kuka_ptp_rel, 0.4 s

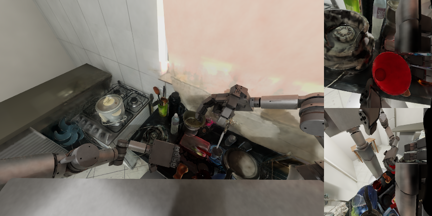R joints 142 -59 51 108 58 -69 -117, 320 -230 483, -77 50 -39, -43 4 90, 107, tips -104 -22 158, -169 -135 148, -148 -159 148, -51 -80 42, -34 -101 42. L joints -121 -118 66 -1 132 -56 -8, 271 -8 135, 44 7 -89, 41 -90 13, 69, tips -106 40 152, -143 126 142, -116 141 145, -46 83 41, -29 103 40. Torso joints 121. Base. Camera 36 1 894, 66 1 -75, 1 -100 -1

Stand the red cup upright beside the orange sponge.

R: GRIP(105.0)
L: PTP_REL {A1 2.43, A2 -0.37, A3 14.93, A4 -0.84, A5 -14.85, A6 0.60, A7 1.31}
L: GRIP(60.4)
